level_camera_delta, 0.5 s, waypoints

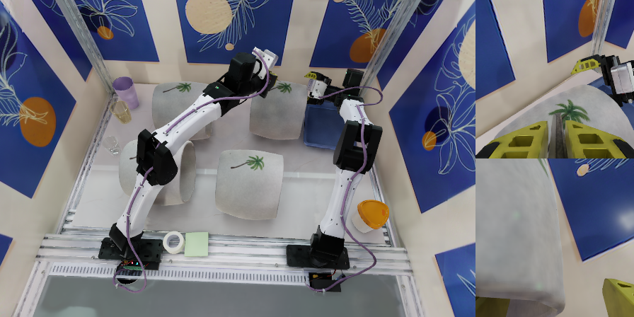R 266 742 779, -79 21 58, 25 -75 62, 64. L 117 611 691, 65 30 70, 73 1 -68, 11. Camera 930, 1 86 51, 100 -1 0

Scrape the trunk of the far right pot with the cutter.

R499499499500500499460 L501499500500501500489
